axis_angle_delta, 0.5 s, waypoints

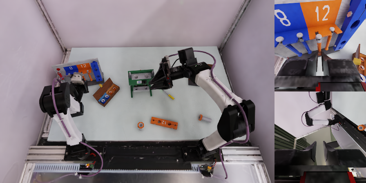R 243 -38 311, -12 96 -24, -25 -26 -93, 26. L 426 360 66, 99 -6 -14, -6 -100 0, 10. Camera -179 16 960, 51 2 -86, 1 -100 -1

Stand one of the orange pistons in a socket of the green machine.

right position: 0.0 0.0 0.0; rotation: -0.24 -0.33 0.91 0.5; gripper: 2.6
left position: -2.9 -0.4 1.1; rotation: -0.28 0.44 0.86 0.6; gripper: 0.0
